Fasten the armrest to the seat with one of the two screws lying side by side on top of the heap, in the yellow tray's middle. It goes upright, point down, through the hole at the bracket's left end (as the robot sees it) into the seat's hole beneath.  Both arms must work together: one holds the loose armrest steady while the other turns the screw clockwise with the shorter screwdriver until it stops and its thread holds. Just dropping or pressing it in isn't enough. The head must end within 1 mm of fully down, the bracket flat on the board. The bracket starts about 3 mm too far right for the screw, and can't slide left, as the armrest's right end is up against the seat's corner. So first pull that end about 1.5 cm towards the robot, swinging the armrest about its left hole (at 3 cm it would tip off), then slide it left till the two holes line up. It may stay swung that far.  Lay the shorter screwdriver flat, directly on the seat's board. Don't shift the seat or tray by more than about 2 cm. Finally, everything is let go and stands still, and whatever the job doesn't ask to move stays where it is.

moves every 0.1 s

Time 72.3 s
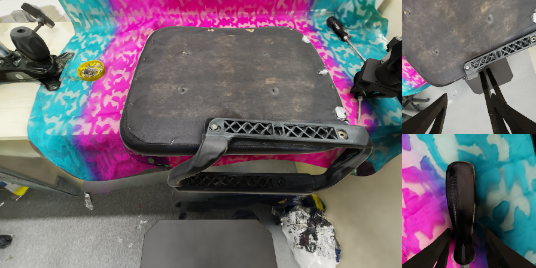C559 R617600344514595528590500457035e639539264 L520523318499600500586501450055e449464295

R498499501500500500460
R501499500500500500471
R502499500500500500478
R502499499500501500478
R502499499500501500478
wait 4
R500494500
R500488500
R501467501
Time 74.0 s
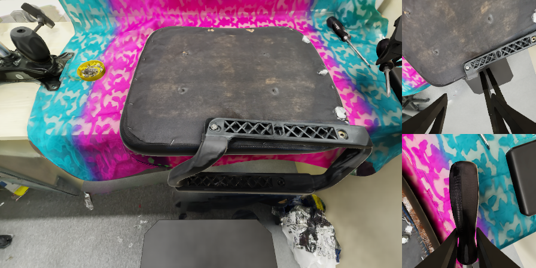C559 R613573344511594532592503461022e641528263 L520523318499600500586501450055e449464295

R482478492511486499490e510488481
R478481491512484500490e509490480
R476481491513484499490
R472482491513484501490
R471487489511484500490
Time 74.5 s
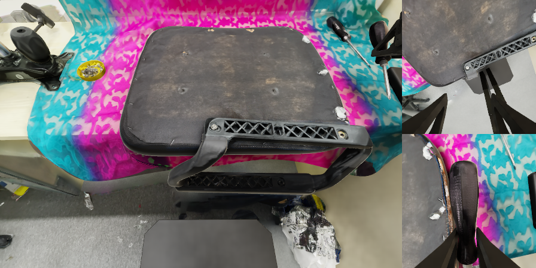C559 R601566342499585553599509488022e644526255 L520523318499600500586501450055e449464295

R472486489511485500490
R472484489512485500490
R473484489512484500490
R473485489511484500490
R474485490512486500490
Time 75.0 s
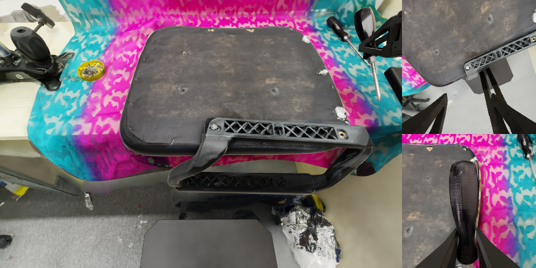C559 R587559339481572567598510517022e646526250 L520523318499600500586501450055e449464295

R472487490512485500490
R471489488511484500490
R474489489511486500490
R475488490512486500490
R474489490513485499490
